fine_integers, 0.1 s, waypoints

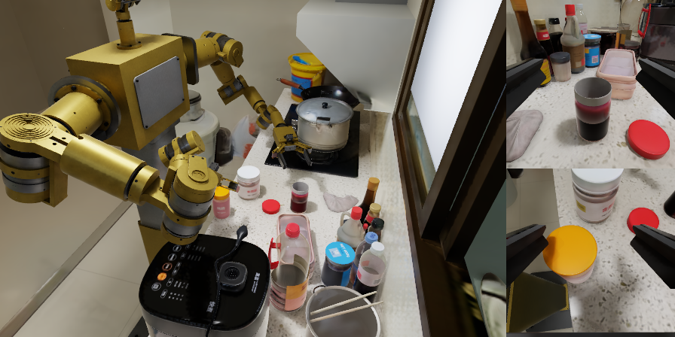R 206 50 142, 10 69 -72, 99 -11 3, 84. L 429 224 170, 53 -83 -17, -85 -53 -1, 89. Camera 626 -814 873, -28 78 -56, 94 34 0
20637,5038,14181,-18840,-16997,-7847,8433,42894,22354,16977,17689,-9851,14931,8904

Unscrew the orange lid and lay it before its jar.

17494,1984,13833,-18281,-17087,-7582,8604,42715,22212,16736,17731,-9896,14867,9100
